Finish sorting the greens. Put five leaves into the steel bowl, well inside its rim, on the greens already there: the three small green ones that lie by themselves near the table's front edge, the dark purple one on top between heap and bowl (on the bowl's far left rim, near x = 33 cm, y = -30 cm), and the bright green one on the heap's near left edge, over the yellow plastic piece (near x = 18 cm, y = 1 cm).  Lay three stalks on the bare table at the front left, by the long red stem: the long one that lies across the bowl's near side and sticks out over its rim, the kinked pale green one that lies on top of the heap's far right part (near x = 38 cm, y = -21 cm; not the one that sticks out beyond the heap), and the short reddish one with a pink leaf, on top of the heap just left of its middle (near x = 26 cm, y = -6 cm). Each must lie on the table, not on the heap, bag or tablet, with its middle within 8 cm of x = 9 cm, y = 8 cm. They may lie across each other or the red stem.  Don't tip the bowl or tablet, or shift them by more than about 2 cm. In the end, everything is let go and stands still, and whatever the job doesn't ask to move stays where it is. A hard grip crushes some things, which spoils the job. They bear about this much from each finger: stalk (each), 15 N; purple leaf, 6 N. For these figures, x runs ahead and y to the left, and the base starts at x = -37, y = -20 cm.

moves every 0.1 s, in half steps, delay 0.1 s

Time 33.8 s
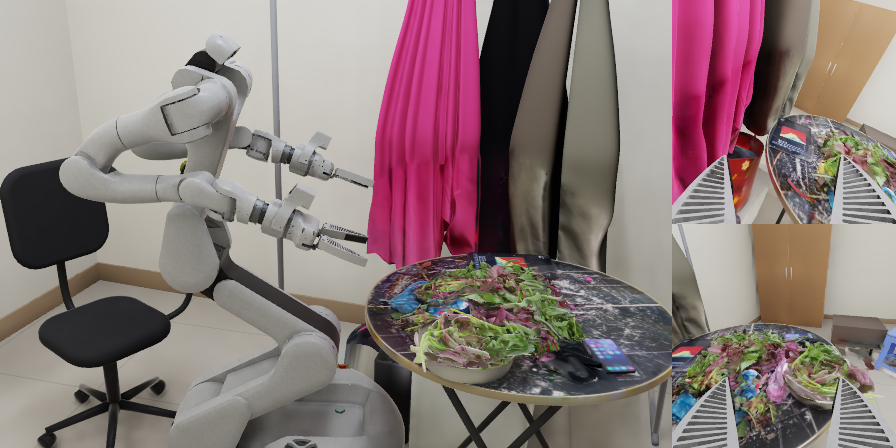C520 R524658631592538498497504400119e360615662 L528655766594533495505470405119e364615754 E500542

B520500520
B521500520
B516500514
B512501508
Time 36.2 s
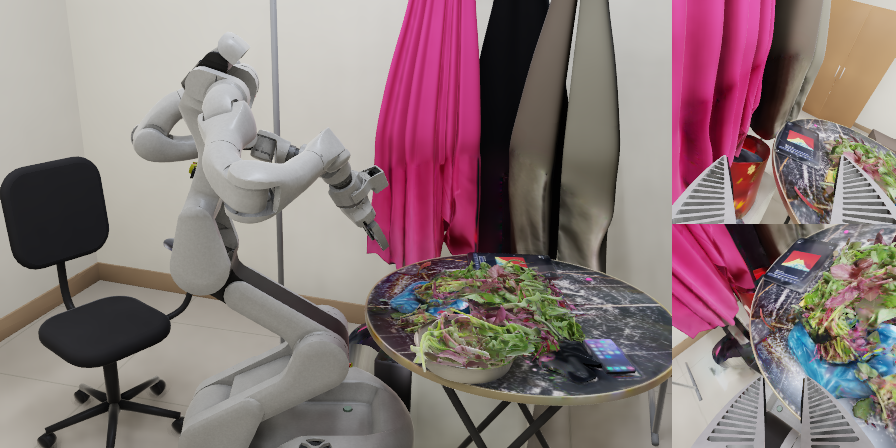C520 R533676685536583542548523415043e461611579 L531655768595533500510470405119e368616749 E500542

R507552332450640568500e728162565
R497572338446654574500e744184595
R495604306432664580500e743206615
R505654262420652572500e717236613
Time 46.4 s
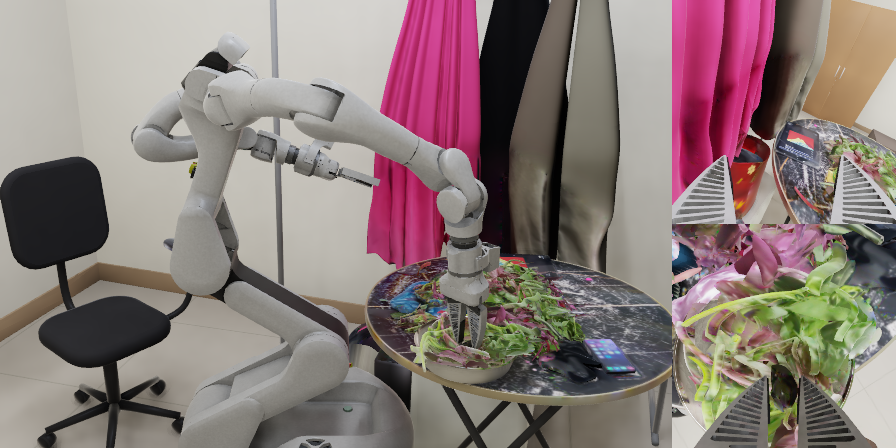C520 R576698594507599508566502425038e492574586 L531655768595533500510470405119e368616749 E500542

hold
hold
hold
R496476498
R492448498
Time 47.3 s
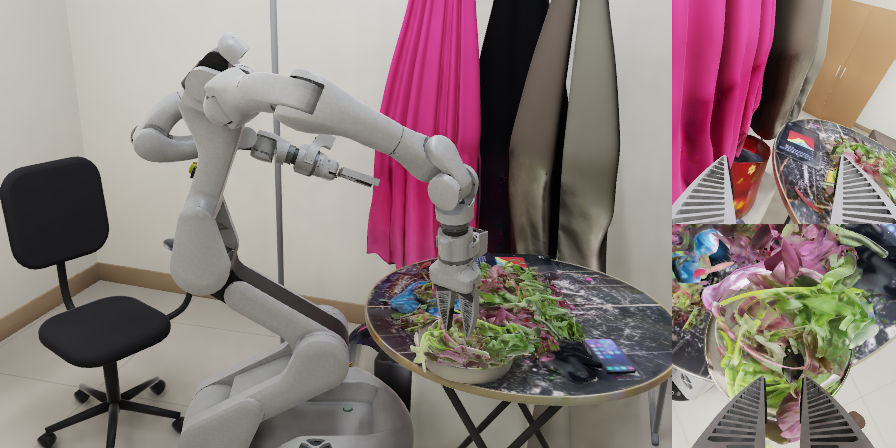C520 R568689592507599514577503437041e481570580 L531655769595533500510470405119e368616749 E500542

R422494494530442482485
R430500498530444482485
R454520494518468488493
R472538496508490496500
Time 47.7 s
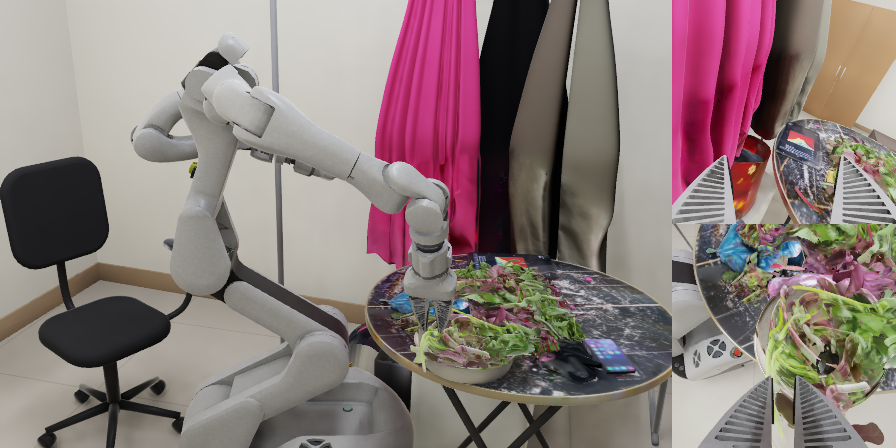C520 R556687592509593535596502471024e464577574 L531655769595533500510470405119e368616749 E500542

R484530500
R492514502
R498502504
R500500504
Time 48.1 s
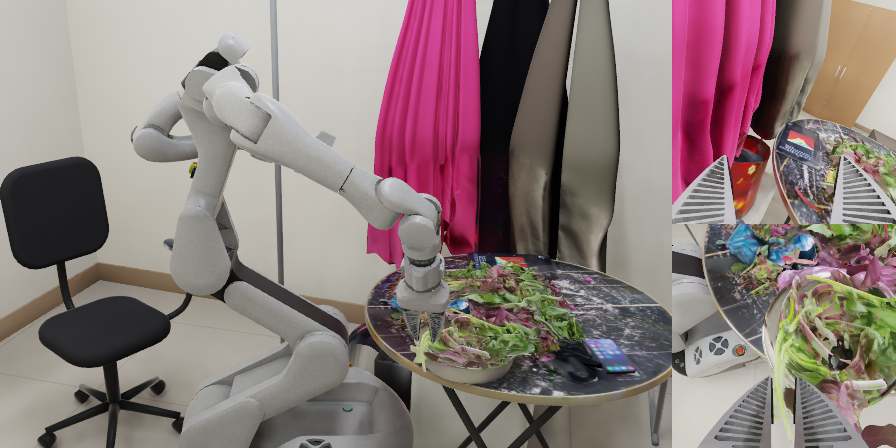C520 R553692591509593536596501473025e463579574 L531655769595533500510470405119e368616749 E500542

R500498506
R500498506
R500500504
hold
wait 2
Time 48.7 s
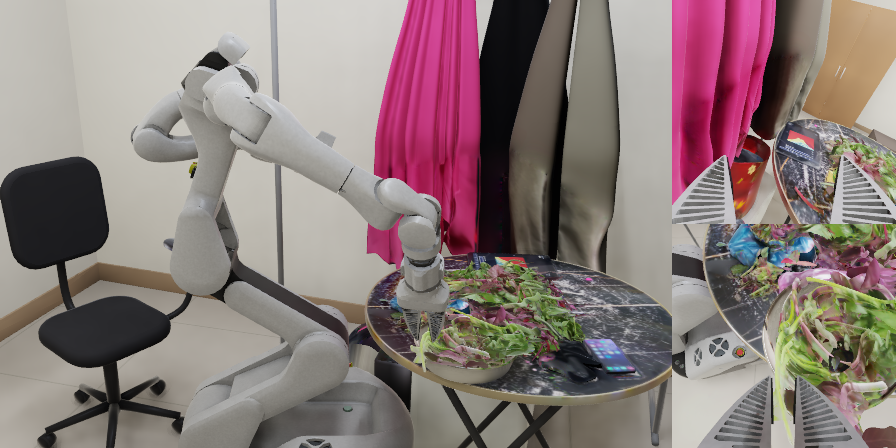C520 R553691591509592537596501473025e463579574 L531655769595533500510470405119e368616749 E500542

hold
R494514506500490502500
R488528514500480502500
R488532514498484502500
R490528510498492502500
R498520508
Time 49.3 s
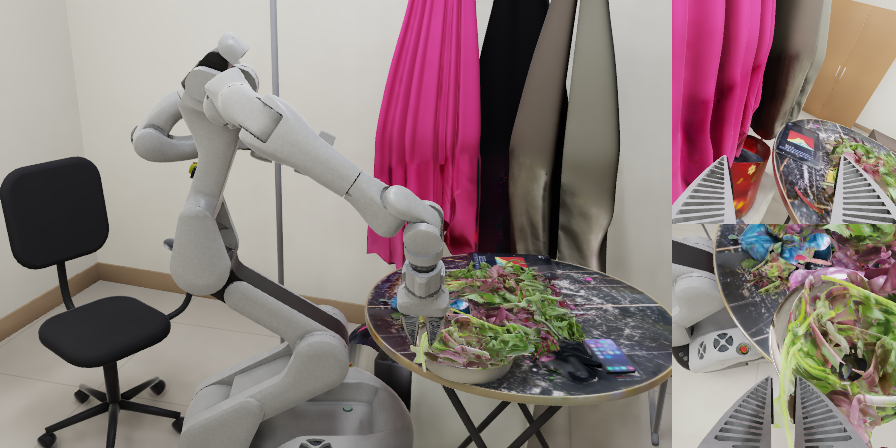C520 R551696594505593537598502482025e466580575 L531655769595533500510470405119e368616749 E500542

R500518508
R500514506
R500510506
R502504504500500500484
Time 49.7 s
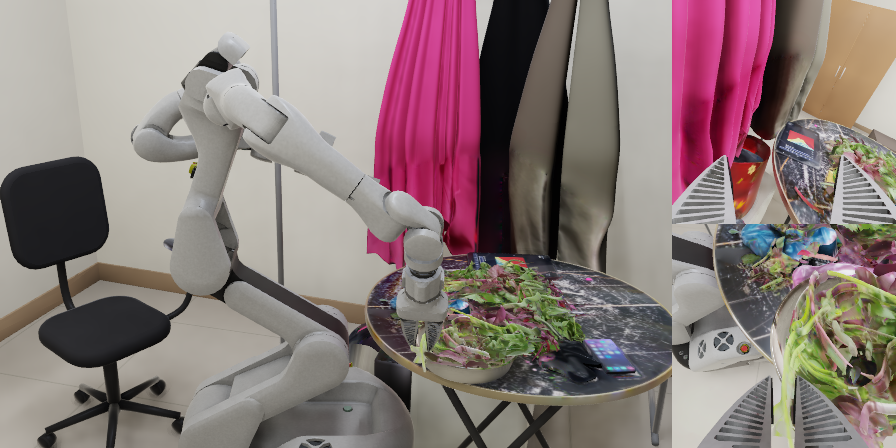C520 R551699595504593537598502482025e468580575 L531655769595533500510470405119e368616749 E500542

R500502502500500500484
R500500502500500498492
hold
hold
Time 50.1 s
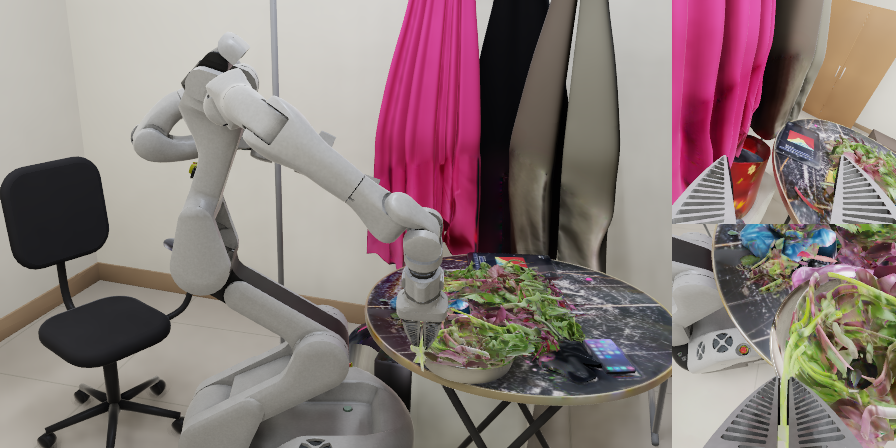C520 R551699596505592538598502482009e468580575 L531655769595533500510470405119e368616749 E500542

R498502494
R500482496
R500462496
R502438500
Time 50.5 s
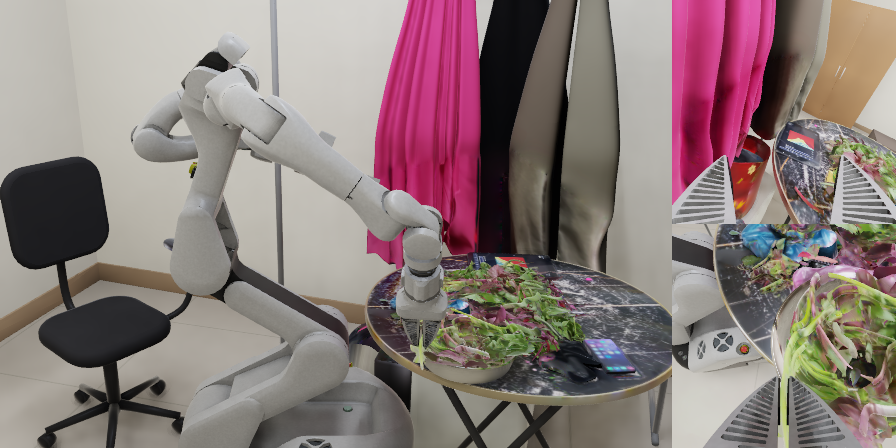C520 R551697595505593537598502483009e467580575 L531655769595533500510470405119e368616749 E500542

R504426500
R508448502
R508478500
hold
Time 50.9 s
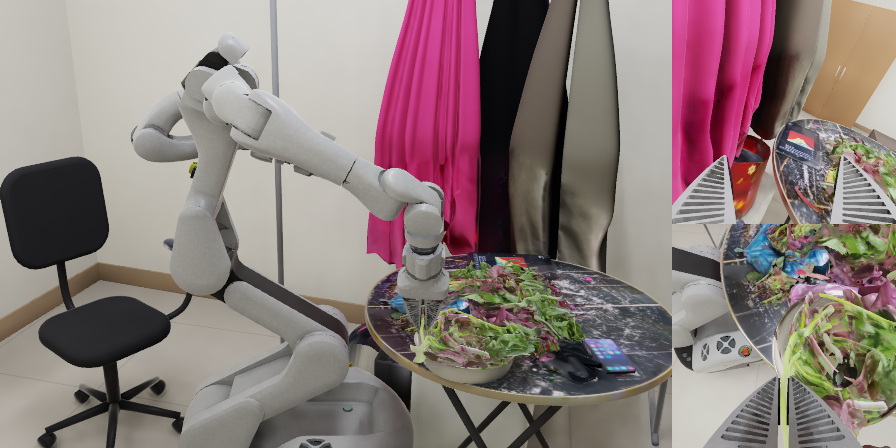C520 R552687595505593537598501483009e463578574 L531655769595533500510470405119e368616749 E500542

hold
hold
R500486522500502502500
R502472546500504502500
R512474592500508500500
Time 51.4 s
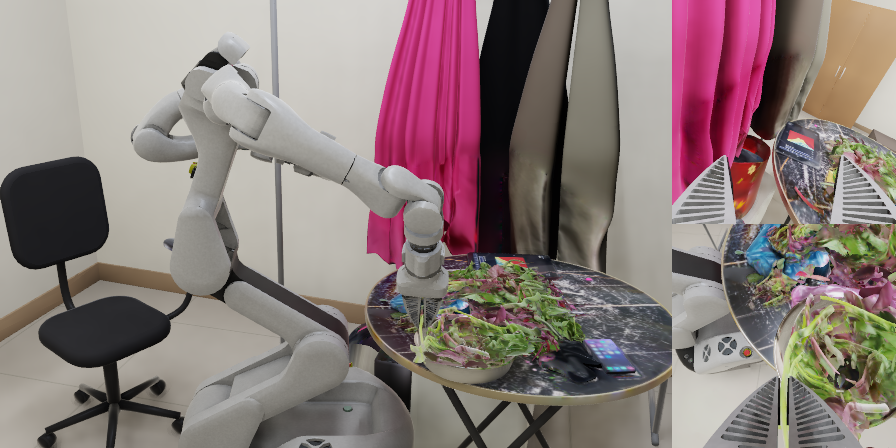C520 R551686598505593537598503481009e463577574 L531655769595533500510470405119e368616749 E500542

R516486624500512498500
R514494642502512498500
R510496646502514500500
R510498646500512500500
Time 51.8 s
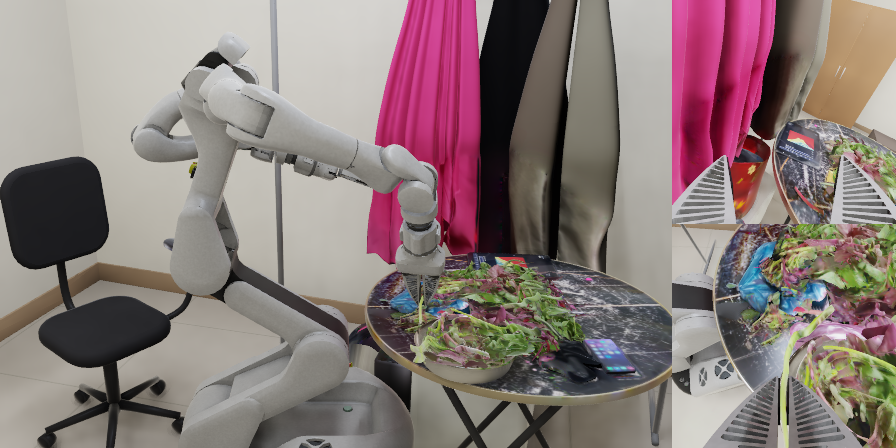C520 R555683621509592537596501473009e463575574 L531655769595533500510470405119e368616749 E500542

R502506644498512502500
R496510642498512504500
R494512640498510506500
R492514640498510504500e590502542
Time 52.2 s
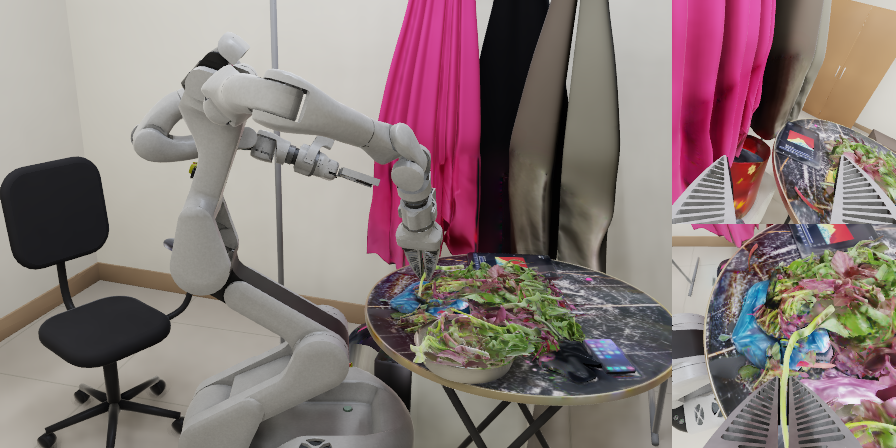C520 R559681647514592536593500464009e474569577 L531655769595533500510470405119e368616749 E500542

R494516642498510504500e592514552
R484526640498512508500
R488524638498512506500
R496516640498510504500
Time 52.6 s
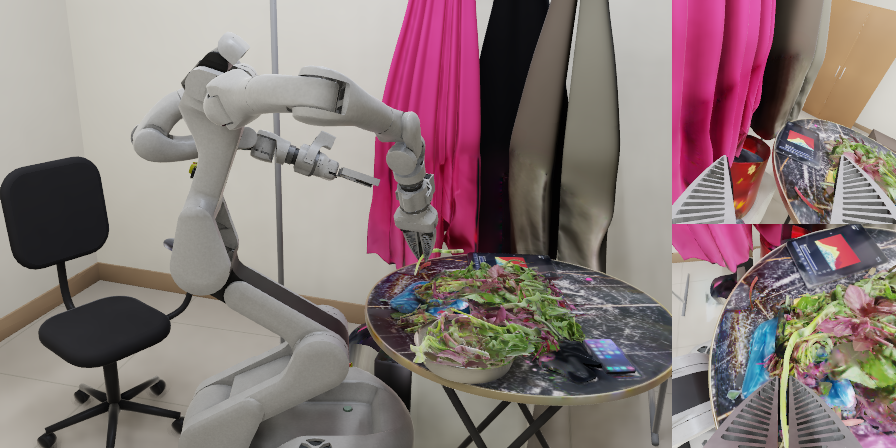C520 R561681678517592535589501454009e494570589 L531655769595533500510470405119e368616749 E500542

R499514644500510502500e584530594
R501512646500510502500e576540602
R492518642498512504500
R494532634498512504500
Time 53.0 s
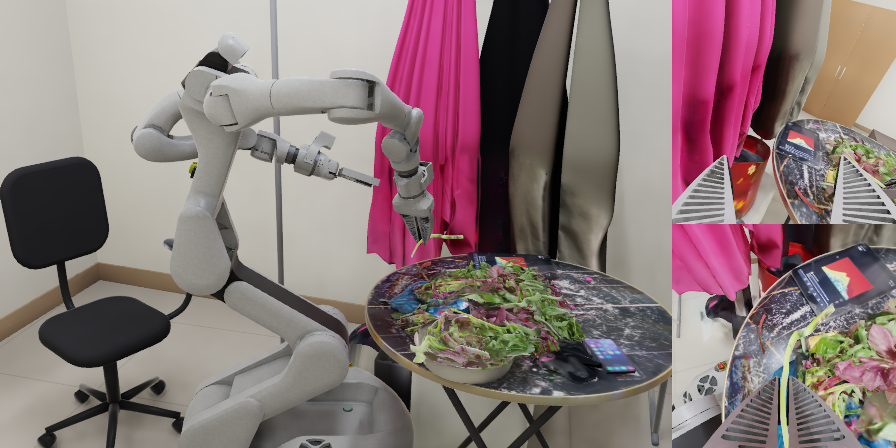C520 R564682705520592533584501446009e510574607 L531655769595533500510470405119e368616749 E500542

R498542634500512502500
R496566600502508502500e524572586
R492580570e508580560
R490600530
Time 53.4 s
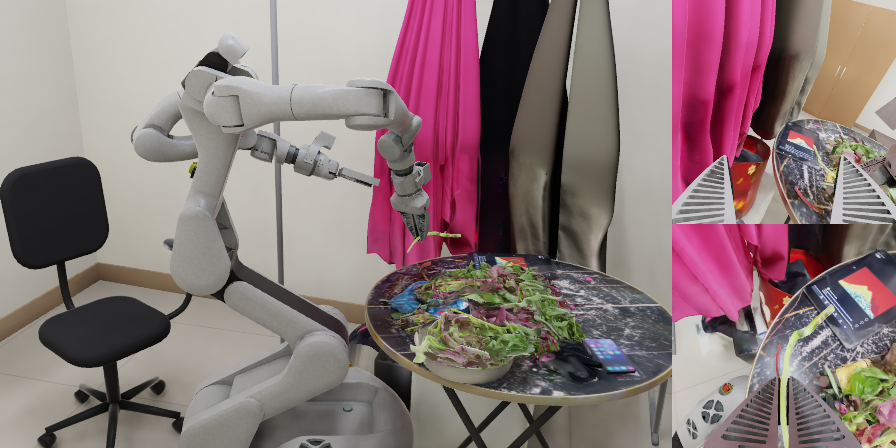C520 R565688726522592531580501441009e517580625 L531655769595533500510470405119e368616749 E500542

R490600518
R490584508
R490564508
R494534506e492534506
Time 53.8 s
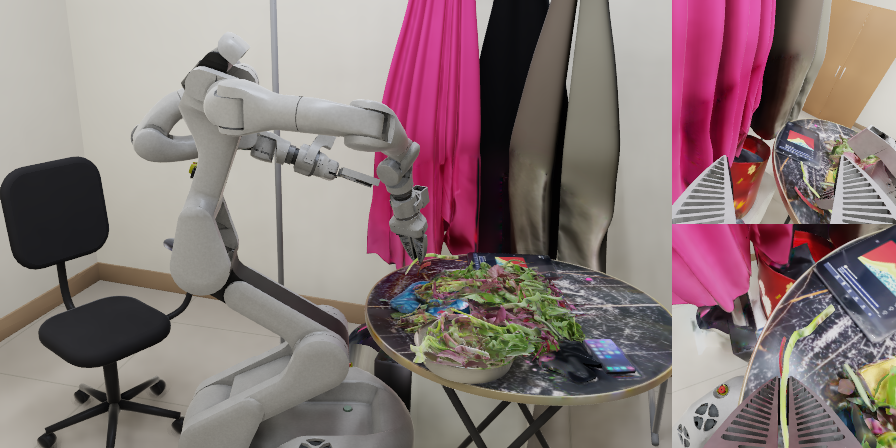C520 R564707729521593531580501441009e517593630 L531655769595533500510470405119e368616749 E500542

R494514506e496522504
R496504502
hold
hold
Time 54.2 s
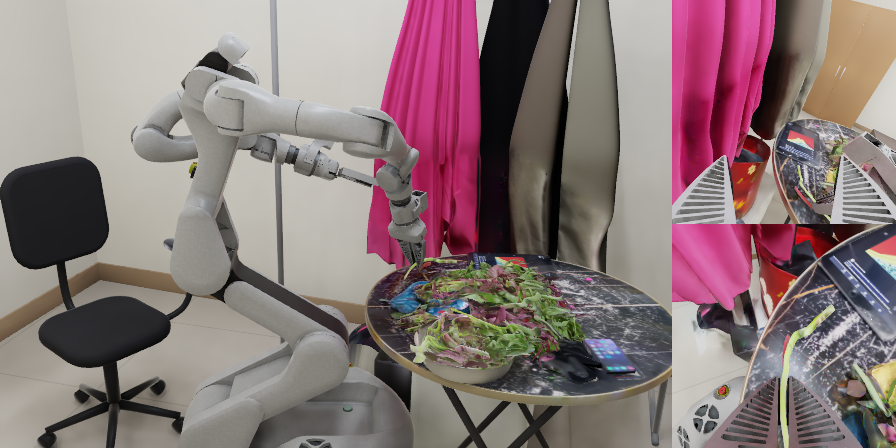C520 R564710730521592532580502441009e516597631 L531655769595533500510470405119e368616749 E500542

hold
hold
hold
R500500500500500500512
R500500500500500500512
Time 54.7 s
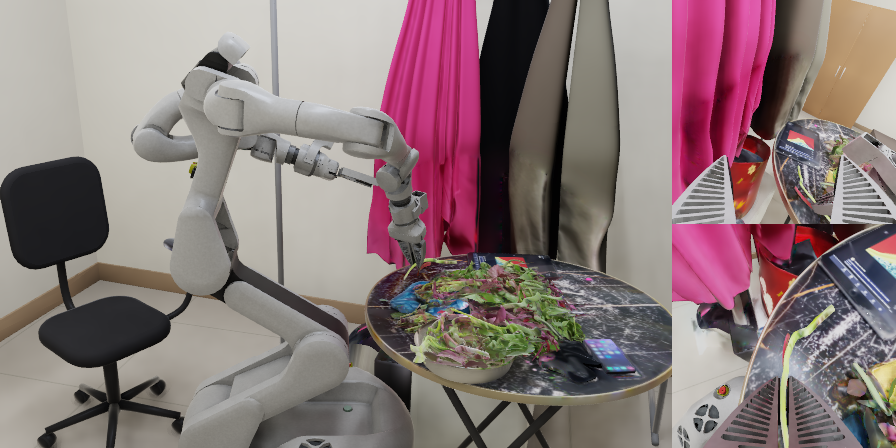C520 R564710730521592532580502440010e516597631 L531655769595533500510470405119e368616749 E500542

R500500500500500500508
hold
hold
hold
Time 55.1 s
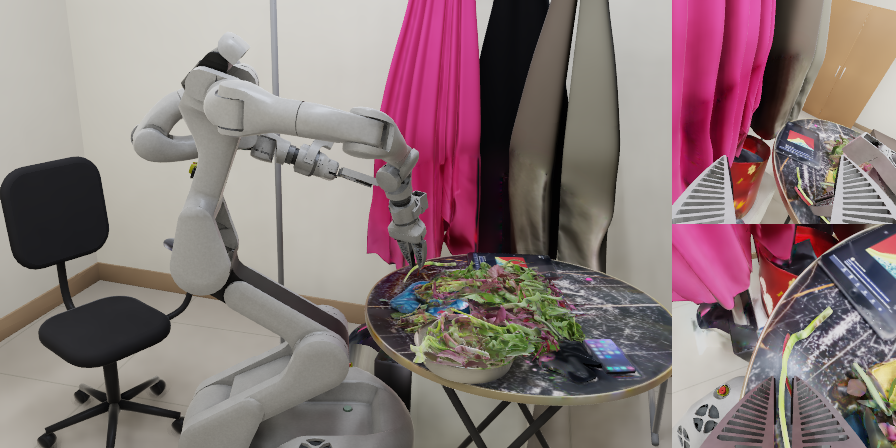C520 R564710730521592532580502440019e516596631 L531655769595533500510470405119e368616749 E500542

R500466500
R500434500
R512402492
R526390478
R546410460500532498500e498478474
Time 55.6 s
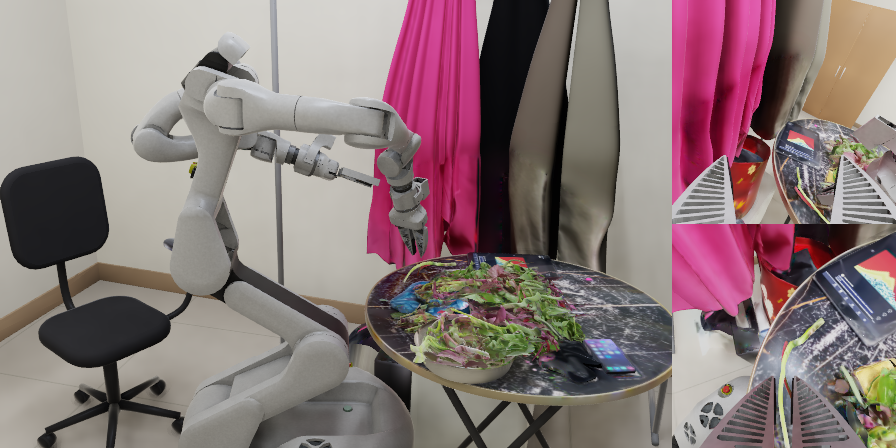C520 R565698728521593532580502441019e517591629 L531655769595533500510470405119e368616749 E500542

R556438448500564498500e494506478
R558480430500578502500
R570492426502582502500
R580498420502582500500
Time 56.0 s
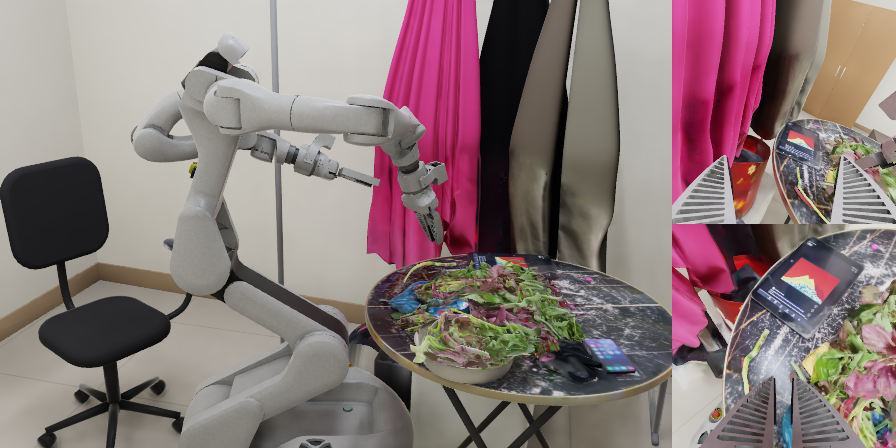C520 R577686715533592519549500413019e517589625 L531655769595533500510470405119e368616749 E500542

R582502418502584500500
R582504420502584498500e518432538
R600482422502582492500
R600480434502578492508
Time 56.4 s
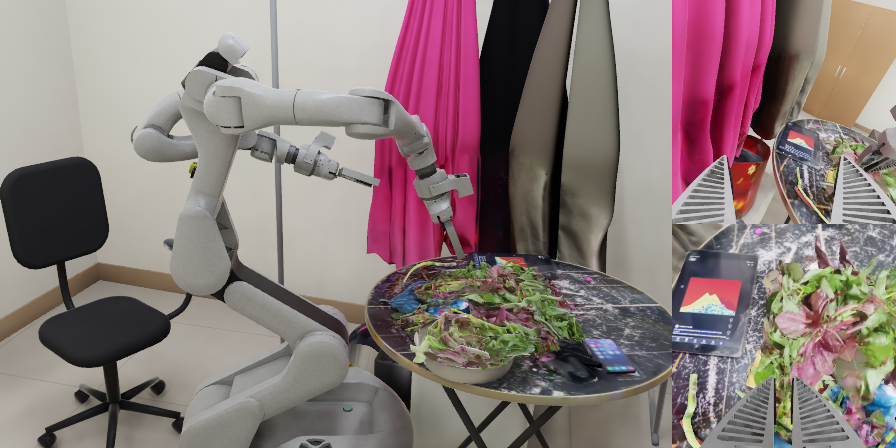C520 R587690698536593500499500400019e517586628 L531655769595533500510470405119e368616749 E500542

R584500434500576496508e508488588
R554518464500544496505
R528528494500512496500
R502530500
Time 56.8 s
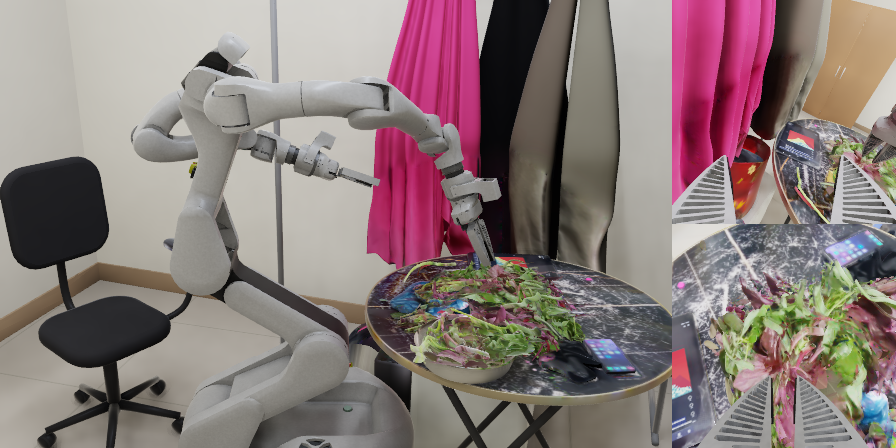C520 R603690685536592483454502411025e519583641 L531655769595533500510470405119e368616749 E500542

R496516500e498524498
R498504502e498516496
R496508498
R498504498
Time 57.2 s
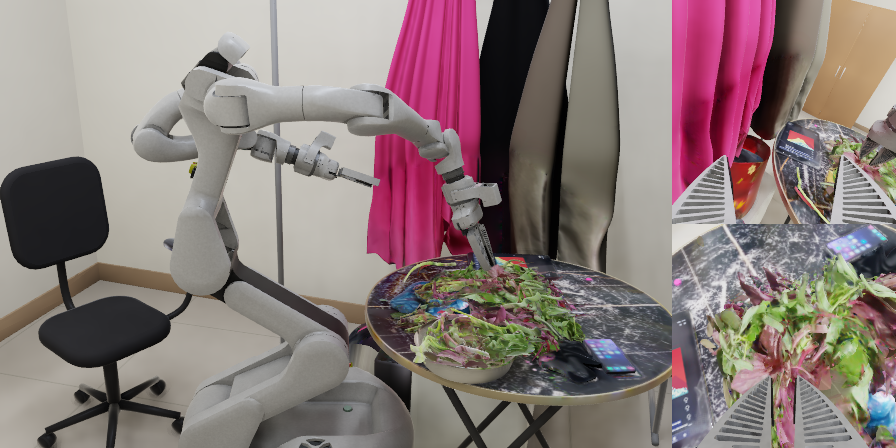C520 R603693685536592483454502411025e519586642 L531655769595533500510470405119e368616749 E500542

hold
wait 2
R506514496
R514528490500502498500
R512532490
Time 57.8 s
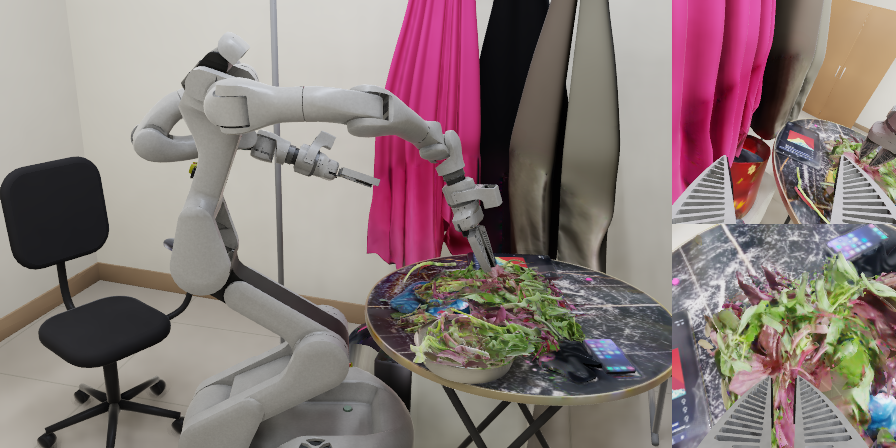C520 R604694685536592483453502412025e519587642 L531655769595533500510470405119e368616749 E500542

R506526494e494536504
R506520496e494536504
R502524492
R502518492
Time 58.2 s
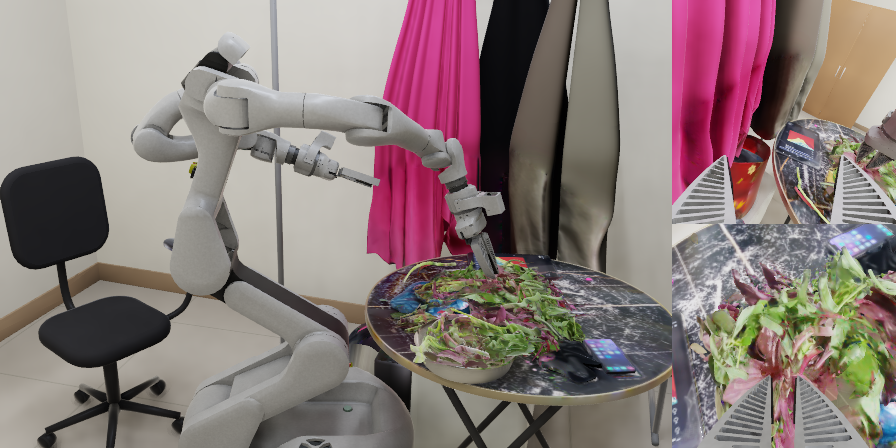C520 R606699683537592483453502412025e518593643 L531655769595533500510470405119e368616749 E500542

R502512500
R500506502500500500483
R500502502500500500483
R500500502500500500493
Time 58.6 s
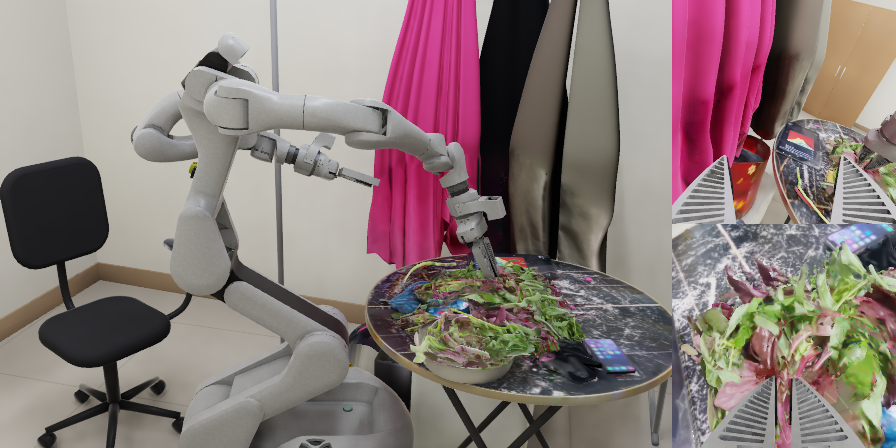C520 R606701683536592483453502412011e517595644 L531655769595533500510470405119e368616749 E500542

hold
hold
hold
R500480502
R500462500
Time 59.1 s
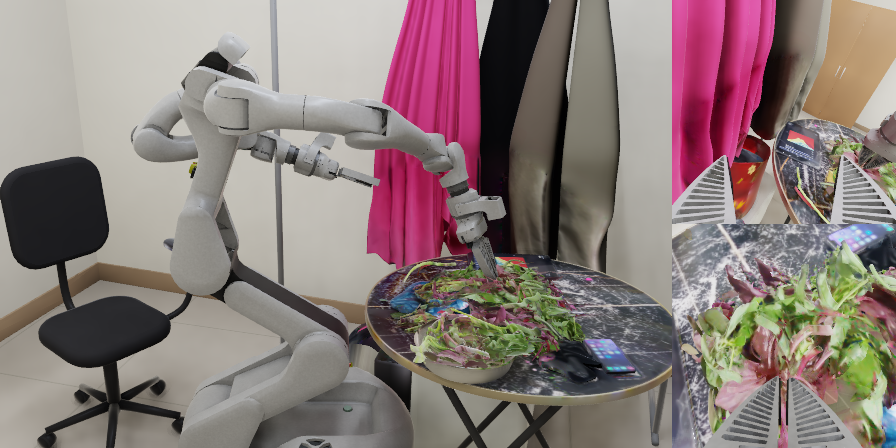C520 R606701683536592483453502412007e518594644 L531655769595533500510470405119e368616749 E500542

R504436500
R506422496
R510442498
R508470496
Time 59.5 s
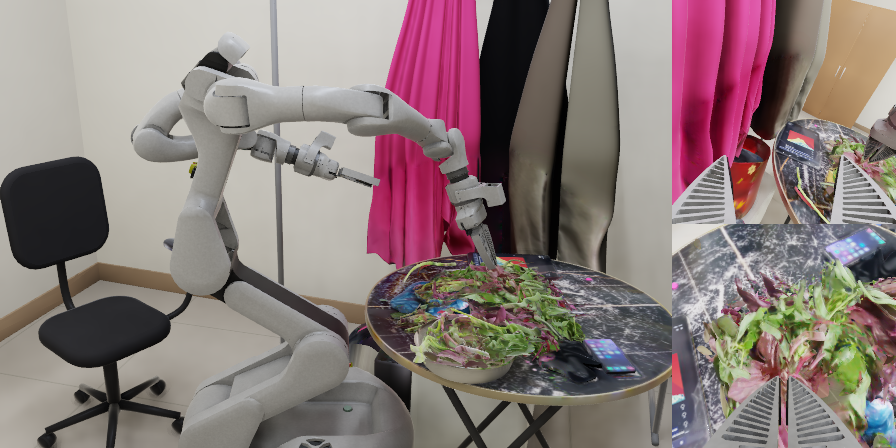C520 R606691684536592483454502411007e519586642 L531655769595533500510470405119e368616749 E500542

R500494496
R500498496
R502498494
R502498494
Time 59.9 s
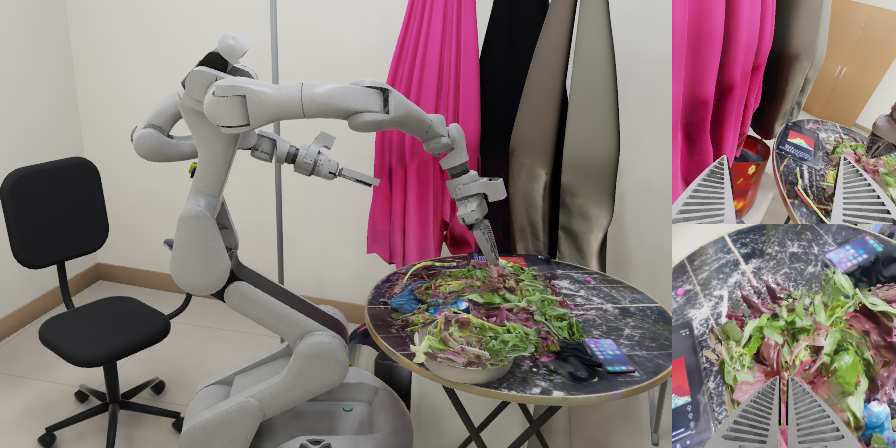C520 R606689684536592483454502411007e519584642 L531655769595533500510470405119e368616749 E500542

R502498496
hold
hold
hold
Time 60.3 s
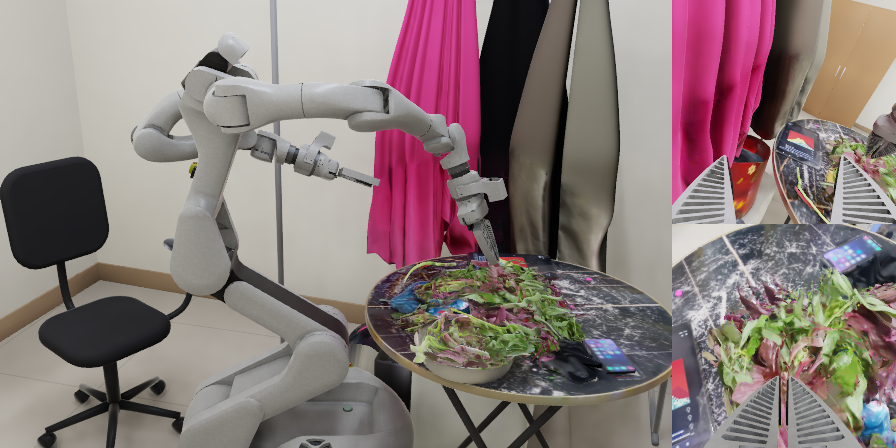C520 R606689683536592483453502412007e519583642 L531655769595533500510470405119e368616749 E500542

hold
R492490522500488500500
R484480544500478500500
R470484584500458500500
R464492610500444500500e500498500
R454498624500436500500e500506508
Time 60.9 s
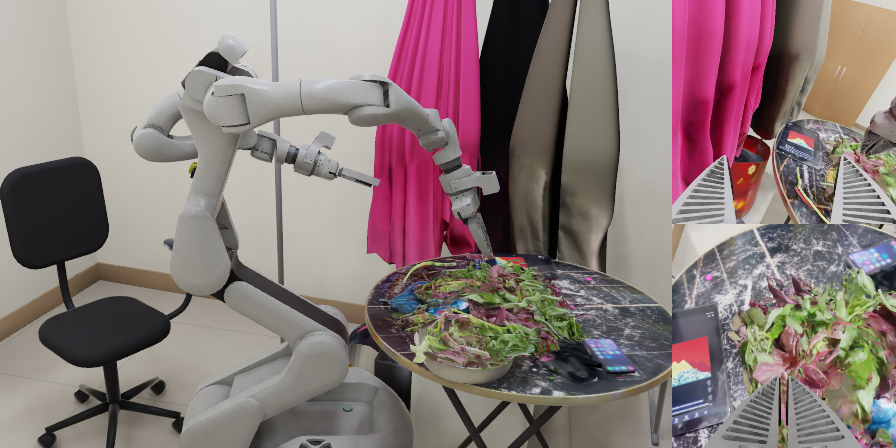C520 R603686694539592490471502404007e520580641 L531655769595533500510470405119e368616749 E500542

R446508624500436502500
R446518622498432502500
R450522626498428500500
R460544592498448500500
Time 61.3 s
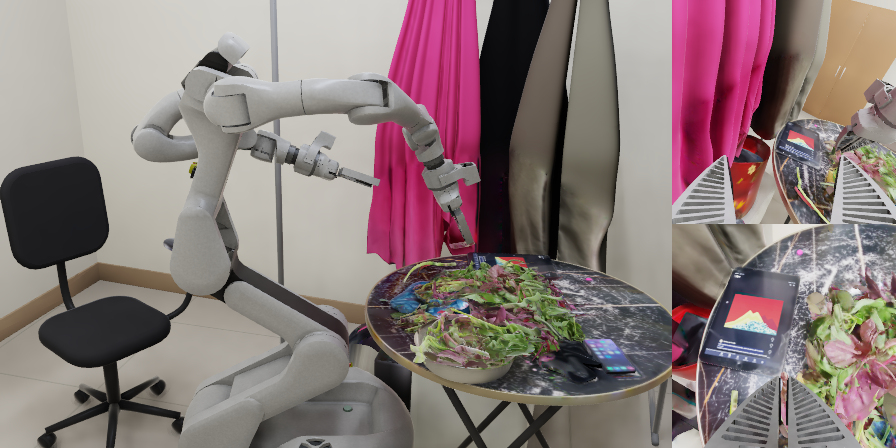C520 R596687719539592509516503401007e519581645 L531655769595533500510470405119e368616749 E500542

R468562566498470500500
R478584538498486502500
R480592524500492502500
R486578510
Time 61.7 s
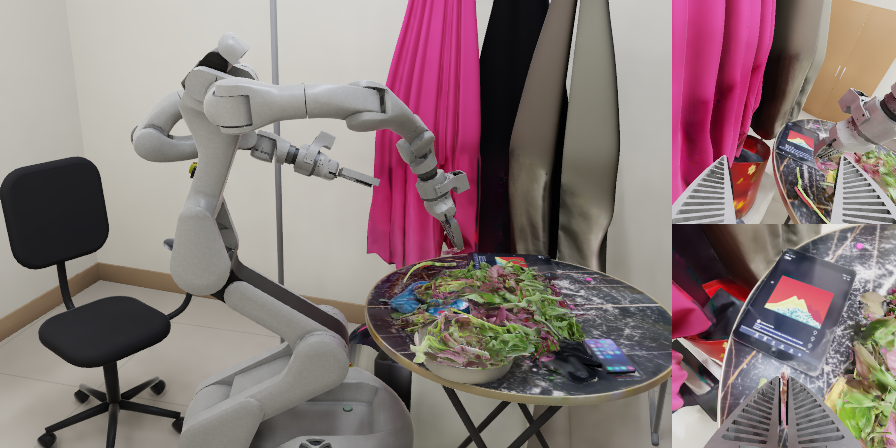C520 R592699731537592515534502406007e518587652 L531655769595533500510470405119e368616749 E500542

R488560508e486554514
R494532506e490538508
R488520502
R494508498
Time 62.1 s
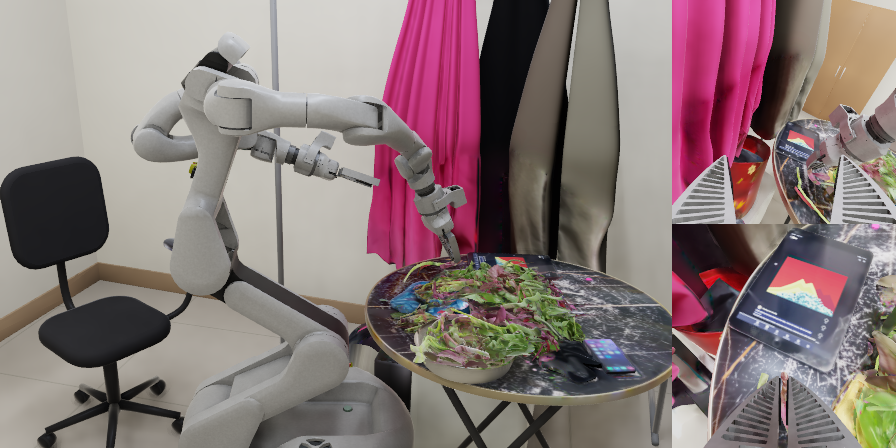C520 R591708732537592516534503406007e517595654 L531655769595533500510470405119e368616749 E500542

R496504500
R496504502
R496504502
R496502502
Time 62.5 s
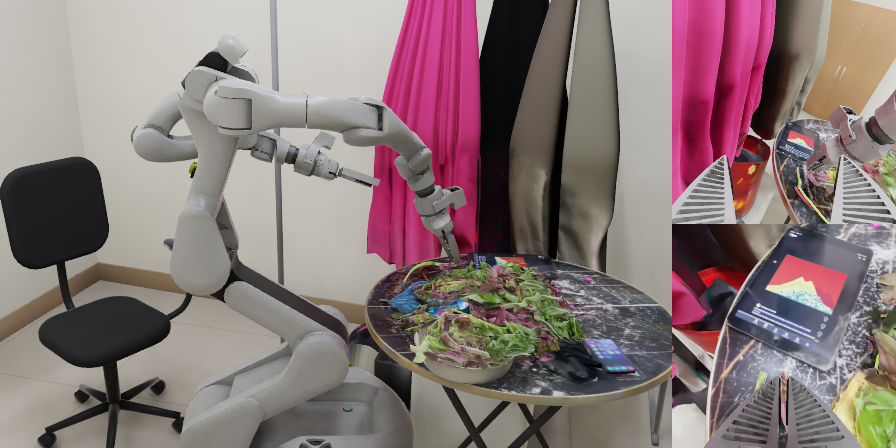C520 R591708732537592516535502406007e516595653 L531655769595533500510470405119e368616749 E500542

hold
hold
hold
R500500500500500500511
R500500500500500500511
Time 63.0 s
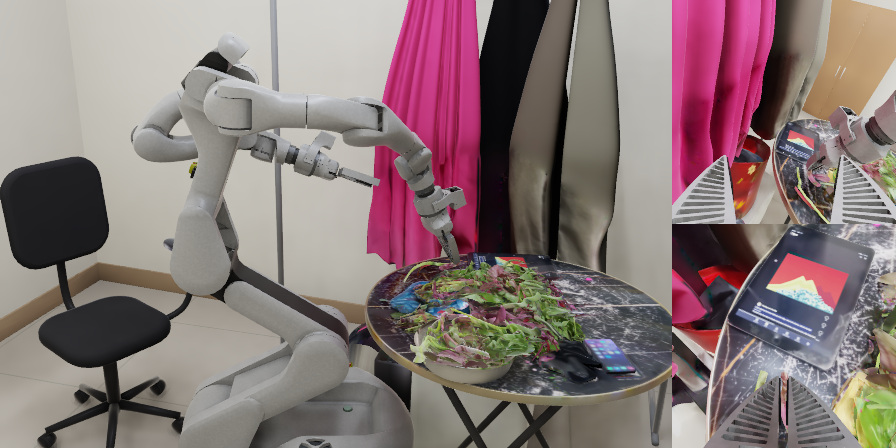C520 R591708732537592516535502406009e516595654 L531655769595533500510470405119e368616749 E500542

R500500500500500500508
hold
hold
hold
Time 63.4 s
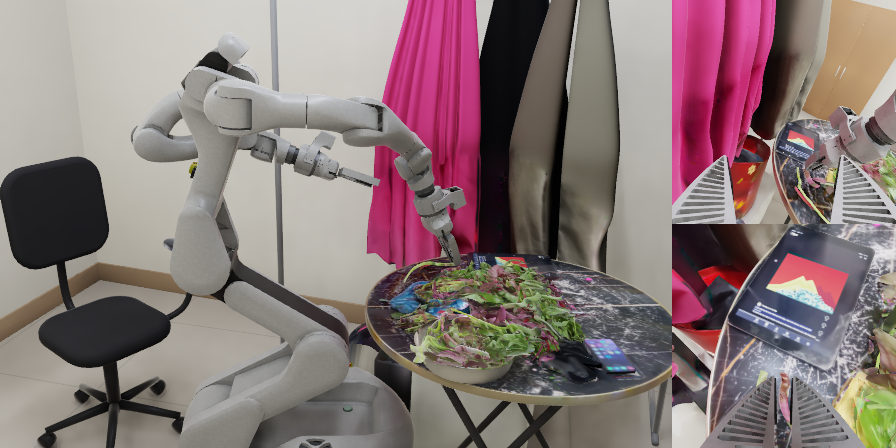C520 R591708732537592516535502406017e517594653 L531655769595533500510470405119e368616749 E500542

hold
R500468500
R500436500
R502398480500504500500
R504378460500506500500
R504410412500518500500
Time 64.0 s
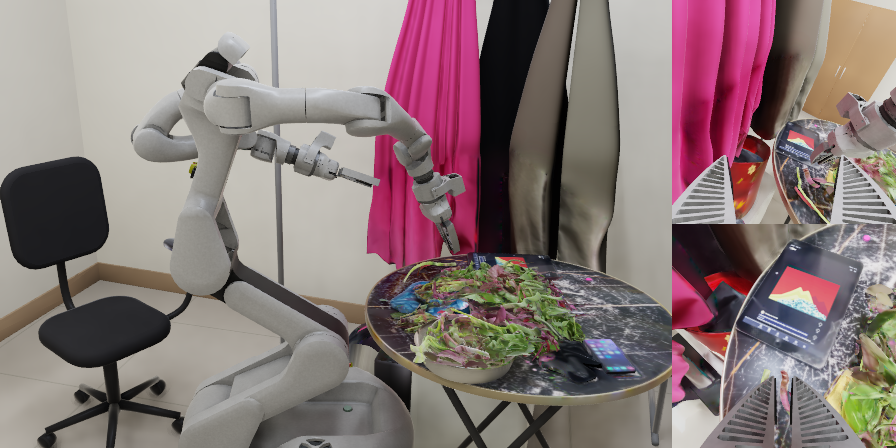C520 R589696730536592515534502406017e518588648 L531655769595533500510470405119e368616749 E500542

R502452374500530498500
R502510384502530500523
R502546410502522500523
R500558450500512500513
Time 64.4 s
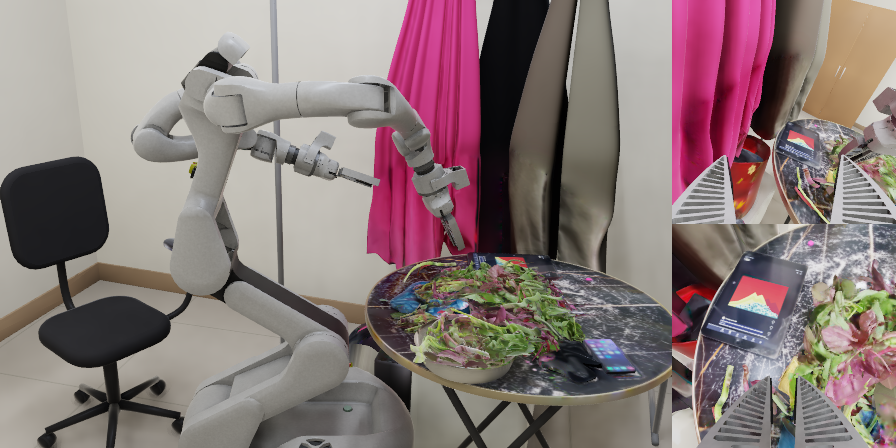C520 R589688712539592510521502402027e519580634 L531655769595533500510470405119e368616749 E500542

R498556480
R500532496
R500514498e500494502
Re502488502
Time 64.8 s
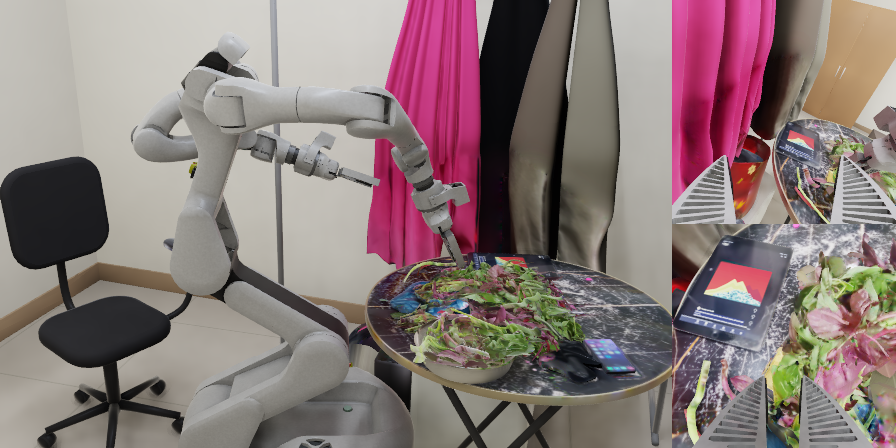C520 R588698706539592508517501401039e518585631 L531655769595533500510470405119e368616749 E500542

R504496500
R504496500
hold
hold
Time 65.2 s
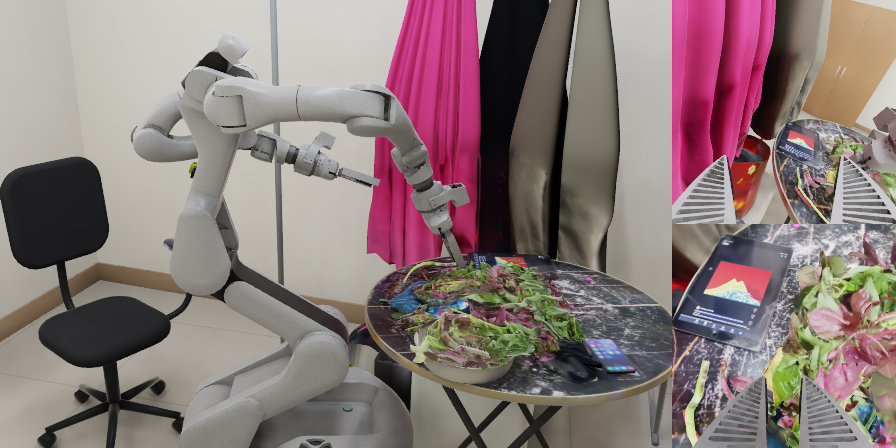C520 R588698706539592508517501401039e518584631 L531655769595533500510470405119e368616749 E500542

hold
hold
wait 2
R500504502500490500500
R502508502500478500500
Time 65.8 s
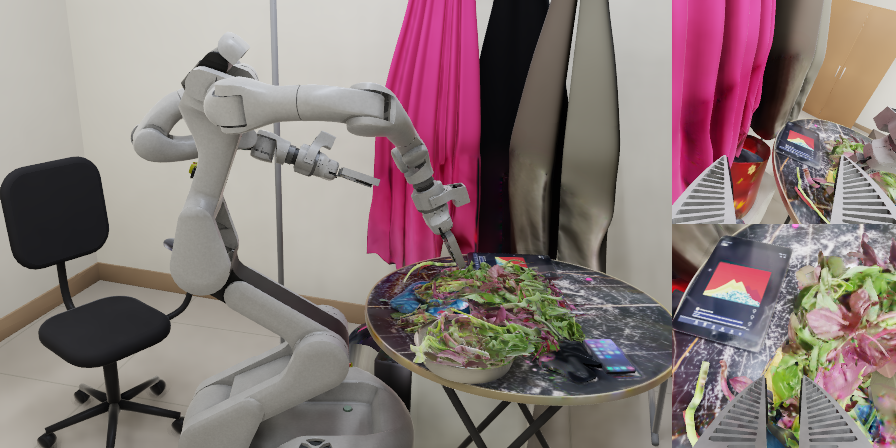C520 R589698706539592508516502401039e518584631 L531655769595533500510470405119e368616749 E500542

R504510498500476500500
R504510496500476500500
R502510496498474500500
R502510496498476500500
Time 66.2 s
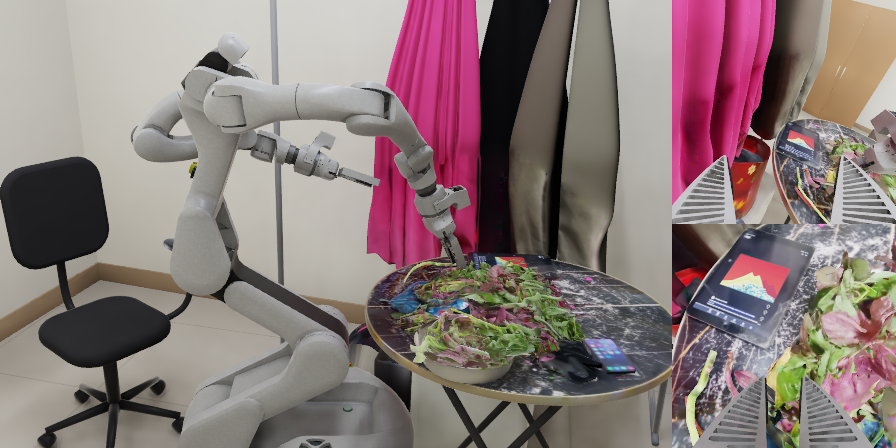C520 R589701707536592516533503406039e518583629 L531655769595533500510470405119e368616749 E500542

R504508496498478498500
R504510496498476498500
R502510496498480500500
R504508496498490500500
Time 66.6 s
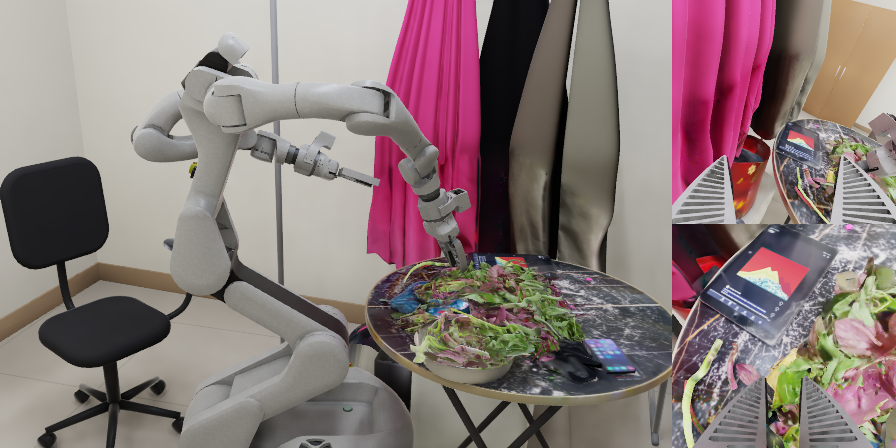C520 R590703708534592521547503412039e518582628 L531655769595533500510470405119e368616749 E500542

R504508498
R502510498
R498512498
R498512498
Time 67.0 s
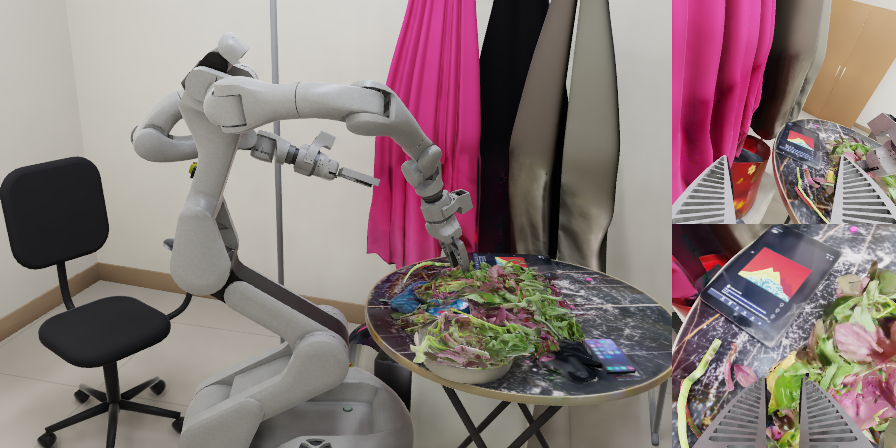C520 R591703708534592522549503413039e518582629 L531655769595533500510470405119e368616749 E500542

R498512500
R498510498
R496510498
R496510498
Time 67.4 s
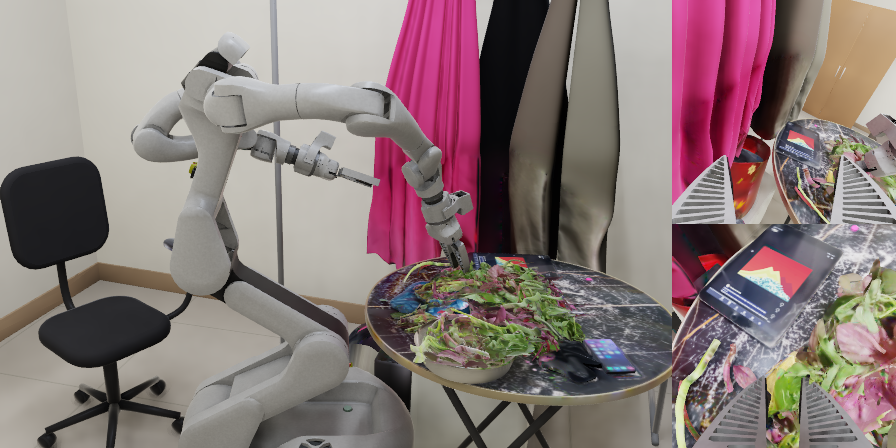C520 R591704708534592522549503413039e518583629 L531655769595533500510470405119e368616749 E500542

R498512498
R498510498
R498510498
R498510498
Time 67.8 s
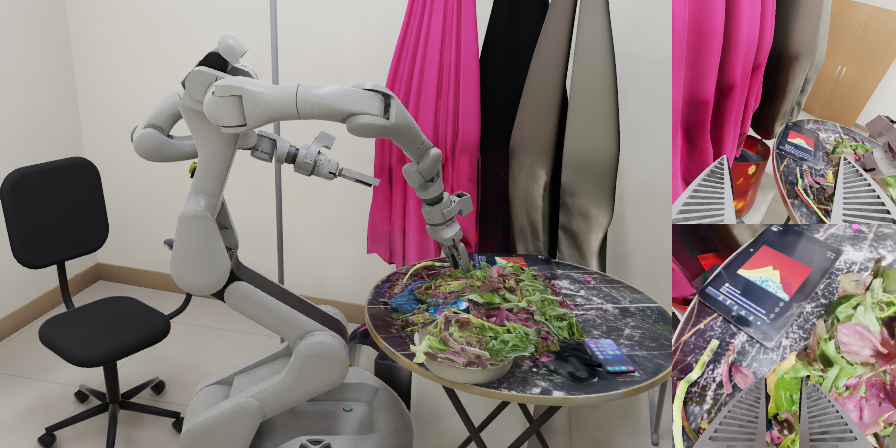C520 R592705708534592522549503413039e518583630 L531655769595533500510470405119e368616749 E500542

R498512498
R496512498
R496510498
R496508498
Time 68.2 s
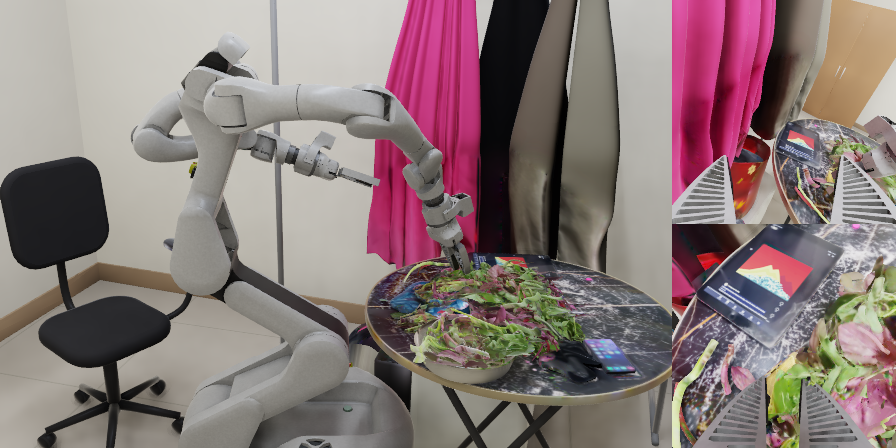C520 R592706708534592522549503413039e518584630 L531655769595533500510470405119e368616749 E500542

R496508498
R496508498
R496506498
R496504498
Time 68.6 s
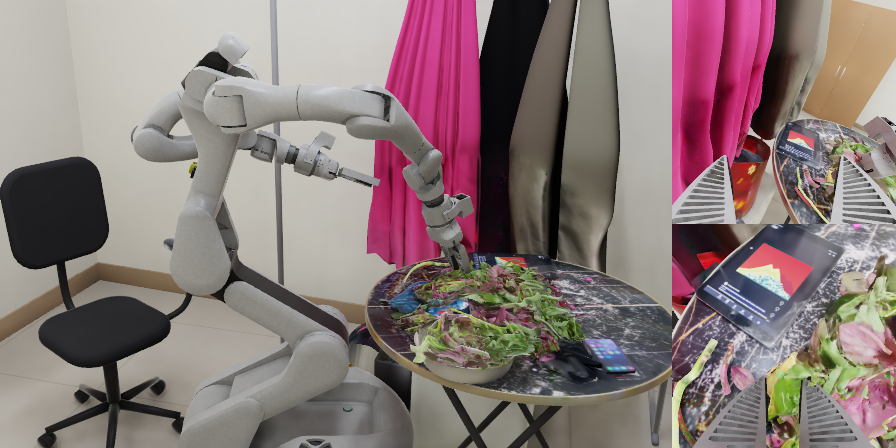C520 R592706708534592522549502413039e518584630 L531655769595533500510470405119e368616749 E500542

hold
R498502500500500500484
R498502500500500500484
R500500500500500500491
